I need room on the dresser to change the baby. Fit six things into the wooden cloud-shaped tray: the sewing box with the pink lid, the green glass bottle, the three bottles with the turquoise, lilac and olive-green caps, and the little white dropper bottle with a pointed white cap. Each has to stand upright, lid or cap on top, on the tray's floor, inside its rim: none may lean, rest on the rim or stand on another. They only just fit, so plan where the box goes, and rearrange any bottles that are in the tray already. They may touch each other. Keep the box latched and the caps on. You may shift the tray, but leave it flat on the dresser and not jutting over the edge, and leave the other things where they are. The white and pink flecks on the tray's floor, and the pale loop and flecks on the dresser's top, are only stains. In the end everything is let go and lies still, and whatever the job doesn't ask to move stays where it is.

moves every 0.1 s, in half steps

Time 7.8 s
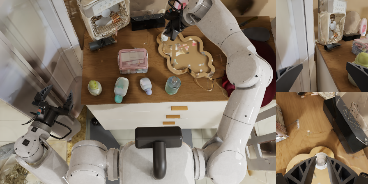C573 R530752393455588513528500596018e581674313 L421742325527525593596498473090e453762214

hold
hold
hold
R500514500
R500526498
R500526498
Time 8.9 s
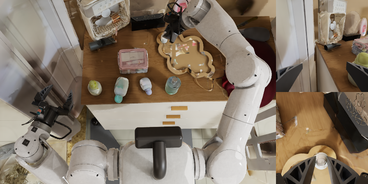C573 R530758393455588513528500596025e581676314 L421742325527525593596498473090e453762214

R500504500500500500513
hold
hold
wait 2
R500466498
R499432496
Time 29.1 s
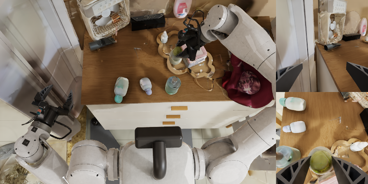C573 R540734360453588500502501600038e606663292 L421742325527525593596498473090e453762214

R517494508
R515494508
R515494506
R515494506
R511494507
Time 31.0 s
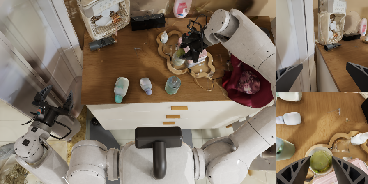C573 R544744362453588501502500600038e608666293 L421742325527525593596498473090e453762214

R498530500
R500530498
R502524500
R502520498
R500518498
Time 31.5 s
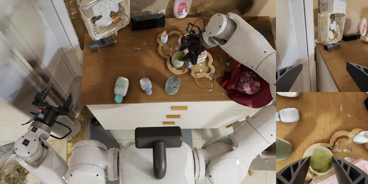C573 R544749362453588501502500600038e608668295 L421742325527525593596498473090e453762214

R500518498
R500520500
R500518500
R500512500
R500506500
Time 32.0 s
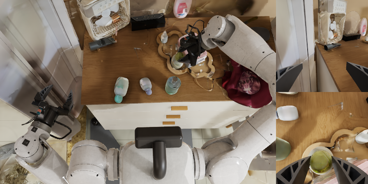C573 R544752362453588501502500600038e608669295 L421742325527525593596498473090e453762214

R500504500
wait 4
R500502500502500498514
R500502500502500498514
R502502498500500500511
hold
hold
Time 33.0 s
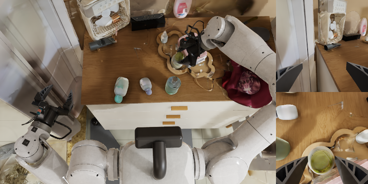C573 R544752362453588502502499600050e608669295 L421742325527525593596498473090e453762214

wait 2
R491470493503494495500
R480442487507490493500
R458448478512480488506
R447470467516472484506
R440490460518470481500
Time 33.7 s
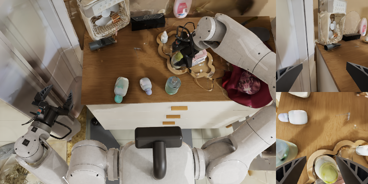C573 R536744357462592503487491599055e604662293 L421742325527525593596498473090e453762214

R440500462518472481500
R440506462518470481500
R440506462518470481500
R442506462518470481500
R442508462518470481500e455480512
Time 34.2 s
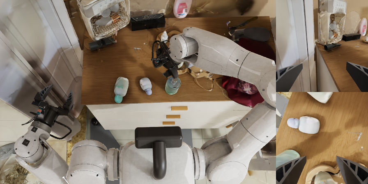C573 R522746348476597510461481590055e594655295 L421742325527525593596498473090e453762214

R442508462518470481500e451482513
R440508460516470482500
R440510460516470482500
R440506462518470481500
R442508462518470481500
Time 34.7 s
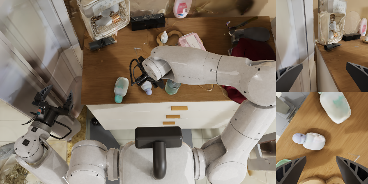C573 R508748338489597520436478574055e578650297 L421742325527525593596498473090e453762214

R440508462518470481500
R440508462518470481500
R440506462518468481500
R440508462518468481500
R442508462518470481500
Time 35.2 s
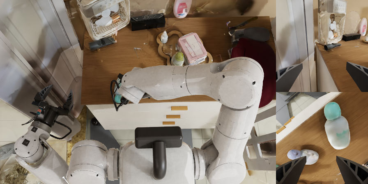C573 R494750329498594533416481551055e559646295 L421742325527525593596498473090e453762214

R442508462518472481500
R447506467516474484500
R462504477510482488500
R469502482509486491500
R469500484509486491500e467508495
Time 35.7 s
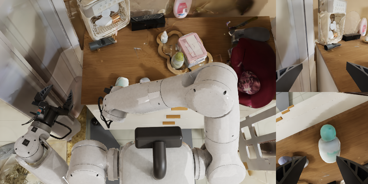C573 R484752323503590543407487534055e543645291 L421742325527525593596498473090e453762214

R471502484509486493500e471510498
R475504483505488495500
R482504486503492495500
R487500492504494497500
R489498493504494497500
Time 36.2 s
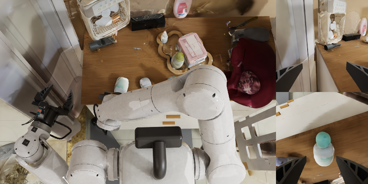C573 R479752320504588547404490526055e537646290 L421742325527525593596498473090e453762214

R487500494504494497500e491510507
R485500492504494497500e489512510
R484504488501494496500
R489502491502494498500
R493500495
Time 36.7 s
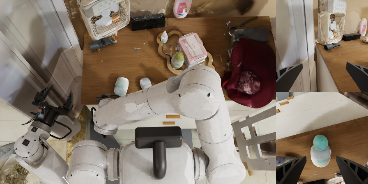C573 R477753318504587549403493522055e535648290 L421742325527525593596498473090e453762214

R496498499
R496498499
hold
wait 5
R501516504497500492500
R501534506496498486500
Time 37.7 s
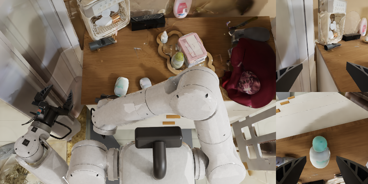C573 R476754319506587549402495520055e533649291 L421742325527525593596498473090e453762214

R504552514497498490500
R504562516e483544539
R506552513e492544542
R505542505
R503522504500502500460
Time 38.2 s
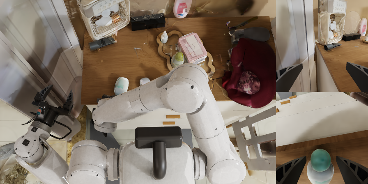C573 R477766321508587548402498520048e529656296 L421742325527525593596498473090e453762214

R502508502500502500460
R502504502498502500460
R502504502498500500466
R502502500500500500466
R502502500500500498466
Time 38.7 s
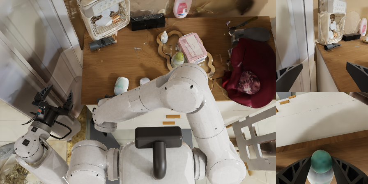C573 R477766322508587548402498520034e530657297 L421742325527525593596498473090e453762214

R509472507496508503490
R514442512493516507490
R518436526492524513490e568484525
R523450531488530518490e571498532
R525466533487534520490
